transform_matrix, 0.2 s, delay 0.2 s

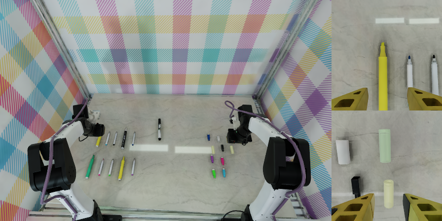R 376 -324 62, 18 1 -98, 0 -100 -1, 28. L 415 399 85, 47 5 -88, 1 -100 -5, 39. Camera -80 4 868, 63 3 -77, 3 -100 -2
right matrix: 0.984 -0.001 0.176 0.376 -0.003 -1.000 0.009 -0.324 0.176 -0.009 -0.984 0.062; gripper: 0.028
left matrix: 0.881 0.007 0.473 0.415 -0.019 -0.999 0.051 0.399 0.472 -0.054 -0.880 0.085; gripper: 0.039

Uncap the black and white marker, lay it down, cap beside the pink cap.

right matrix: 0.997 -0.005 0.081 0.369 -0.025 -0.968 0.249 -0.229 0.077 -0.250 -0.965 0.126
left matrix: 0.874 0.022 0.486 0.435 0.030 -1.000 -0.007 0.267 0.485 0.021 -0.874 0.097
